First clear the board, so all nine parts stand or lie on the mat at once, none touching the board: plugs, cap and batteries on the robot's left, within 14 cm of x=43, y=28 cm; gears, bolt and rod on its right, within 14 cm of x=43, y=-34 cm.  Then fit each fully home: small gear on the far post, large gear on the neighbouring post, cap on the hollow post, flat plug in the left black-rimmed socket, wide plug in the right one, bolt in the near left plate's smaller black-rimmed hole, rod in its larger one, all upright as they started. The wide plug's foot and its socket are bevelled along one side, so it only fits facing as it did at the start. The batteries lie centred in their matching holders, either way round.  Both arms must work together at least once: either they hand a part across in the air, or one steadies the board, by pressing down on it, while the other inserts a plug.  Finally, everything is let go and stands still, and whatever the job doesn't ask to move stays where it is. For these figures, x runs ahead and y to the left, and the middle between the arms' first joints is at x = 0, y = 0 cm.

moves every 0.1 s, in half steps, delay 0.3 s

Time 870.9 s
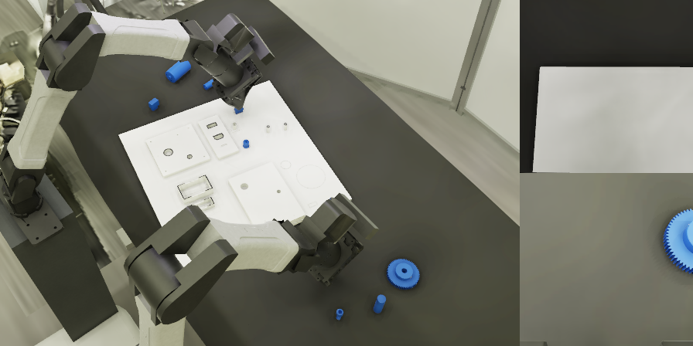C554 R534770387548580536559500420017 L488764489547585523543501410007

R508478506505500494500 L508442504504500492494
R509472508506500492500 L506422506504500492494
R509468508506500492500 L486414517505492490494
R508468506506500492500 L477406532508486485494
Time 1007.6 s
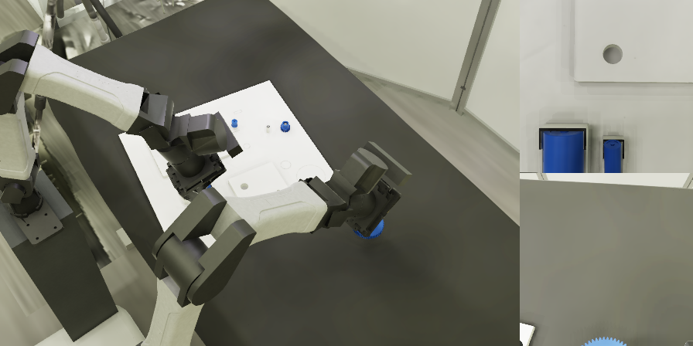C554 R551753409555569546564500423029 L465759424531594515543500410022

R451472557505488496490 L526410530501494477500
R451472557505488496490 L520428544503492476506
R452472559505488496490 L503448558504490480506
R444472570505484494490 L487458573505486482500
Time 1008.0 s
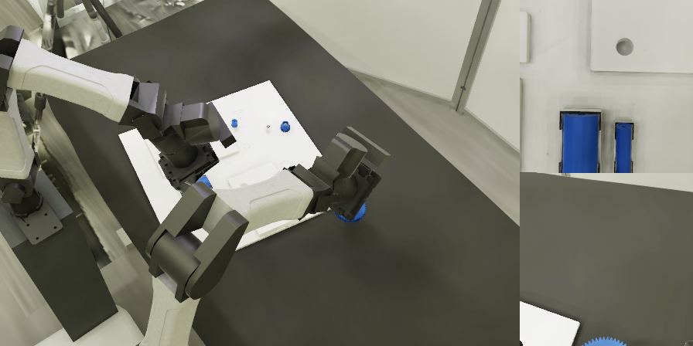C554 R543753417551569552571500430029 L462753426531594516545500411022

R455472562505488494490 L486468557504490486500
R457472564507488496490 L486476555505492488500
R459472570507488496490 L483480560505492488500
R452472582507484496490 L475480573505490488500
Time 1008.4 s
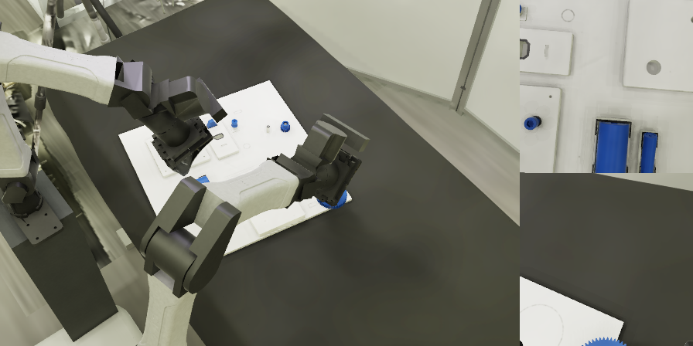C554 R534753425546569556577500436029 L460748434535592519551499414028

R460476571505488496490 L486478557505492488500
R456488568503488497490 L488476554505494488500
R455494569501486497490 L484478557504494486500
R445494578502484499490 L476480570507490487500
